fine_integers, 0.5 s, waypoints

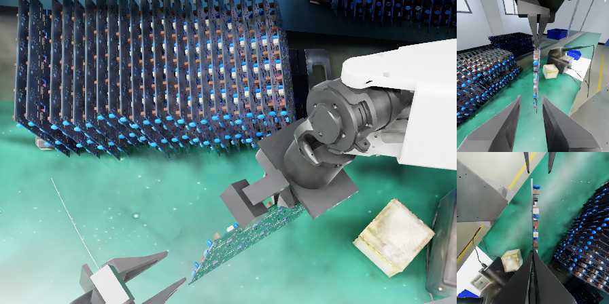R 340 -46 246, -11 27 -96, 94 35 -1, 2. L 296 108 206, 35 -89 -29, -93 -36 0, 37. Camera 168 64 984, 32 -8 -95, -24 -97 0
34018,-4578,24575,-16504,-23658,-2351,223,29584,10815,20631,17315,-11875,12798,3710

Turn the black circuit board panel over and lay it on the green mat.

34030,-4552,24666,-16504,-23656,-2363,0,29581,8742,20059,17275,-11869,12801,3109
